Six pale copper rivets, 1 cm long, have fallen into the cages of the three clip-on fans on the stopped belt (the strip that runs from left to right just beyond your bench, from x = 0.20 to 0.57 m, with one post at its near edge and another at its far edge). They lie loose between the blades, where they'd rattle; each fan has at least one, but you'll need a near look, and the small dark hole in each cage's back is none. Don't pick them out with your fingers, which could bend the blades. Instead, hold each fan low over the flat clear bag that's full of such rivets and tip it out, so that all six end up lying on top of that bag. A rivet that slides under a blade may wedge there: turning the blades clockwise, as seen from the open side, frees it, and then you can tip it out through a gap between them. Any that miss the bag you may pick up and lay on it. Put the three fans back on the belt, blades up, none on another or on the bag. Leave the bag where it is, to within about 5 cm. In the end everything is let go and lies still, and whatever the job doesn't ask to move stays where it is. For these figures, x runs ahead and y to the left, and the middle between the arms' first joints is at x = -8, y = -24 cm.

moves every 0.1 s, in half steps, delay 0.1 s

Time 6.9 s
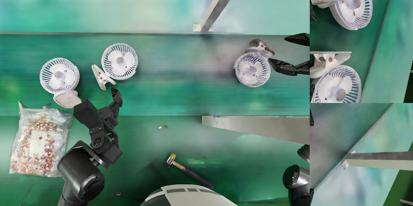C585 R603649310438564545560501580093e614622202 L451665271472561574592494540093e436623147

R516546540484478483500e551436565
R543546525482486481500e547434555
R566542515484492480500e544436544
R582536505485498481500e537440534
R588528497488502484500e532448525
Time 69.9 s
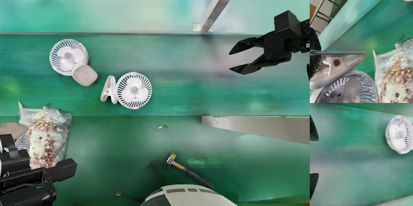C585 R568649294445584496503506600051e630601217 L390630233433559545469532411005e408570128

L503494506
L503498503
L503498503
L503496503
L503498503
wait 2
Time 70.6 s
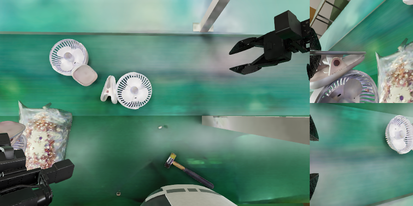C585 R568649294445584496503506600051e630601217 L390630233433558546468533411005e408568128

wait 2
L504506493510504505495
L509514486517510509496
L511532471515508507495
L506528475507504504495
L505524476510504505495
L508516479517510509495
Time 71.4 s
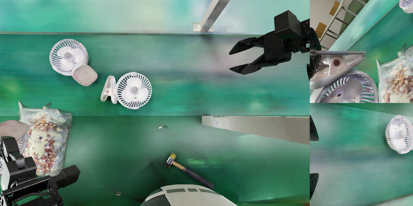C585 R568649294445584496503506600051e630601217 L393631232434544560457543421005e414569122

L509528469517508509495
L505524476510504505496
L505520476510504502495
L506510475517506503495
L508516468518504505495
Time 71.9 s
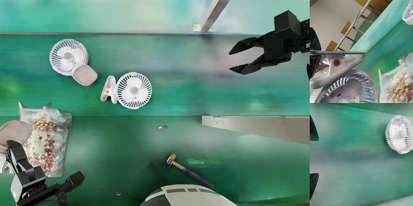C585 R568649294445584496503506600051e630601217 L395635227437531571449551431005e420573118

L508516471515504505496
L508516471516504502495
L509514469517504500495
L511514468517504503495
L509512469517506503495
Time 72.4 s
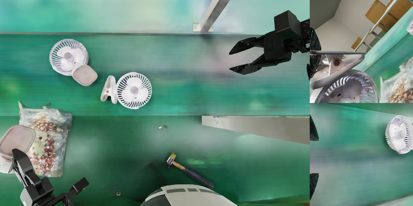C585 R568649294445584496503506600051e630601217 L398637220440516578443560444005e426577115

L507512469520504501495
L505510470521504499495e524522494
L506510472523504498495e534522487
L501506475516500499495
L496504479517500498496
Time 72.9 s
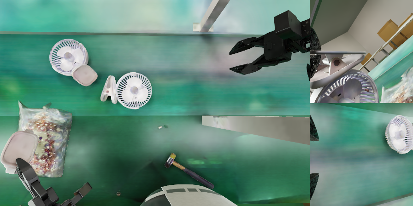C585 R568649294445584496503506600051e630601217 L399638213443502582441569458005e431582114

L495502477521500496495e542512483
L496502479520500495495e556510477
L489498477516496496495
L489498483517496498495
L492500483517498498495
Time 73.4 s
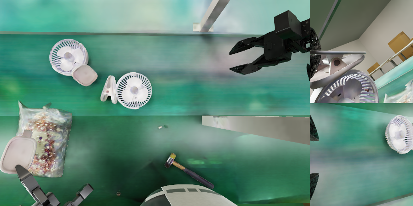C585 R568649294445584496503506600051e630601217 L399639209443490582444578471006e439585111

L492500483516498496495
L492500486514496498495
L493500487514496498495
L495502491509498497495e494508505
L495502491507496499495e489506505
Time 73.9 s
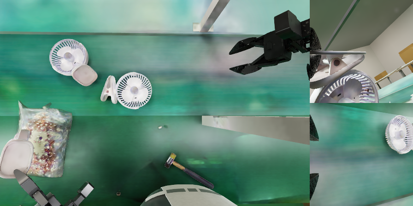C585 R568649294445584496503506600051e630601217 L397639205441482579447582479006e444588111

L499500496510498496495
L497502494510498496495
L495502491510496499495
L495502491510496499495
L495502491510496496495e494508505
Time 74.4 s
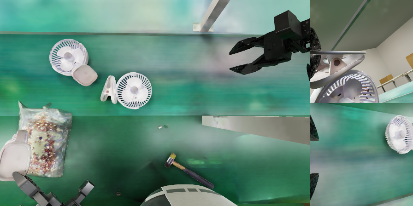C585 R568649294445584496503506600051e630601217 L397639204439477576449585485006e444590111

L495500491509496497495e487506507
L499498499507500499495
L497500497509498497495
L495502494509496497495
L496502493509496497495
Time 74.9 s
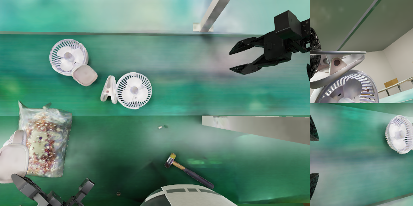C585 R568649294445584496503506600051e630601217 L395640202436473572452587490006e444592112

L496502493509498497495e494508505
L495502491510496496495e493508507
L497500497509498497495
hold
hold
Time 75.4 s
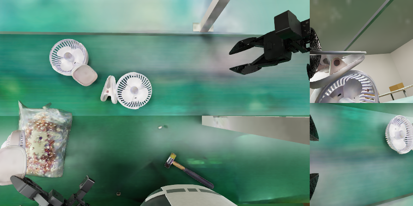C585 R568649294445584496503506600051e630601217 L395640201434469569454589495006e444593113

hold
hold
L496500496e500498500
L485500490500498494495e496490496
L467498482500494489495e490478493
L453492476502492484495e483466491
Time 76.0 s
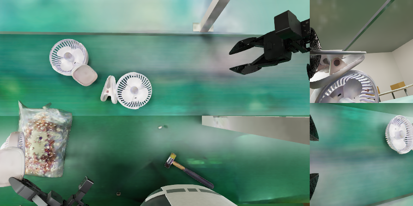C585 R568649294445584496503506600051e630601217 L391640198431472567458591494006e443591112

L443486474506490480495e476458489
L437482471508490476495e473448489
L438478476509490475495e471438489
L440474480511490471495e468432492
L448472491514492468495e466424496
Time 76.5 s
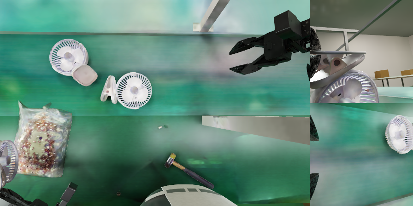C585 R568649294445584496503506600051e630601217 L376638191419486557481598498006e437578110

L458468502517494465495e465420500
L471468513517496462495e464418506
L485468525517498462495e464418512
L500472535518498461495e464422517
L514478544517500459495e465426522
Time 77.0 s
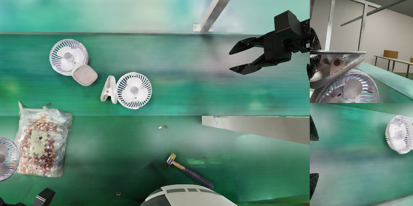C585 R568649294445584496503506600051e630601217 L369633193414507551516598513006e429559112

L528482550515502461495e468430525
L538486549514502462495e471434527
L545492548512502464495e472440529
L550494544509502466495e477448528
L551496540507502469495e481456526
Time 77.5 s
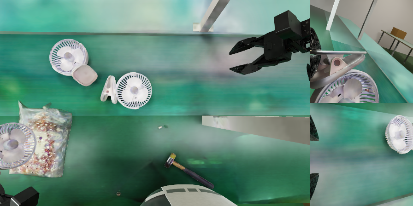C585 R568649294445584496503506600051e630601217 L378631203420530552548584524006e422544117

L544498532506502475495e485464522
L535498525505502482495e490474518
L522500515503502489495e494484511
L511500509e497492506
L506502503
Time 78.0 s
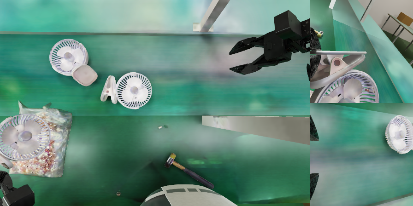C585 R568649294445584496503506600051e630601217 L385630208425539554559576527006e420538121

L504502502
hold
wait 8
L501504501499502499495e499500501
L504518507497504494495e494500505
L504534516497510489495e486504511
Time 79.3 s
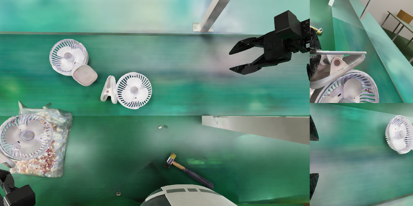C585 R568649294445584496503506600051e630601217 L386632208427541555562575525006e418538122

L508550523495516483495e478506515
L511562526494518479495e474508519
L518572530494522476495e468514525
L525578535494526473495e464516529
L532580536491530470495e462516533
